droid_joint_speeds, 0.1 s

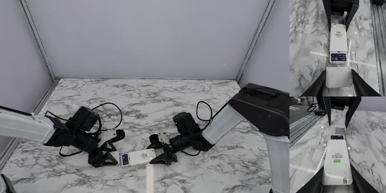R joints 44 120 45 32 -49 -35, 209 -26 12, -17 87 -45, 98 19 1, 54. L joints -42 89 35 -3 29 22, 186 116 43, 3 -68 -74, -97 -21 15, 54. Camera -166 2 638, 76 0 -65, 1 -100 1

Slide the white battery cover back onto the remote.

[0.01, -0.01, -0.03, -0.05, 0.08, -0.07, 0.86, -0.02, 0.14, 0.04, 0.08, 0.00, -0.01, 0.49]
